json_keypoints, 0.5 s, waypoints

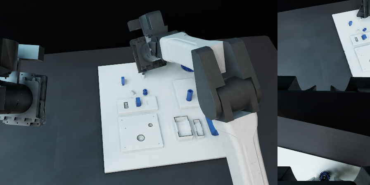R 569 -121 20, 67 15 -73, 22 -98 0, 39. L 297 169 178, 59 -16 -79, -26 -97 0, 30. Camera -112 -3 708, 64 -9 -76, -15 -99 -2
{"right": {"points": [488.5, -139.4, 107.3, 562.3, -92.5, 20.0, 575.2, -149.9, 19.9]}, "left": {"points": [226.3, 188.3, 273.1, 290.9, 145.0, 178.4, 303.8, 192.9, 178.4]}}

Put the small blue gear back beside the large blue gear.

{"right": {"points": [492.2, -138.4, 114.1, 569.6, -91.1, 30.3, 582.6, -148.3, 30.5]}, "left": {"points": [226.5, 188.3, 273.0, 290.8, 145.0, 178.1, 303.8, 192.9, 178.1]}}
